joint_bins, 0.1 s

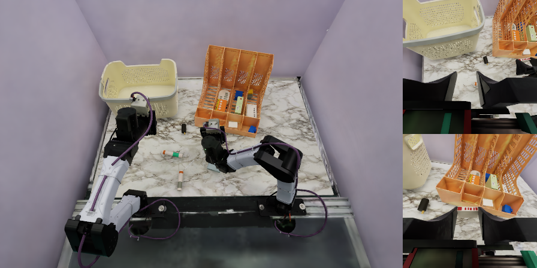R joints 59 109 48 47 63 2, 344 -24 108, 99 -8 -12, -6 -98 18, 52. L joints -8 52 48 -22 1 0, 308 259 231, 89 -14 -44, -15 -99 0, 53. Camera -173 45 944, 50 -1 -86, -1 -100 0

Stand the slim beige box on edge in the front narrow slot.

128 131 128 133 129 127 146 128 128 128 128 128 128 155
